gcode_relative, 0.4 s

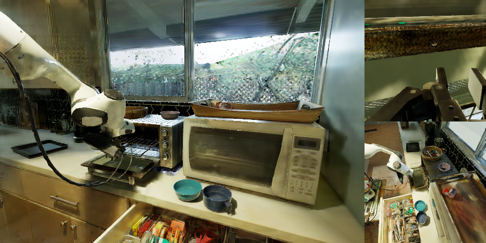R 558 84 122, 25 46 -85, -27 88 39, 28. Camera 37 -594 433, 86 48 -18, 49 -87 0

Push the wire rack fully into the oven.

G91 G1 X16.6 Y2.1 Z1.1 A-0.1 B-1.1 C0.1 S28.0
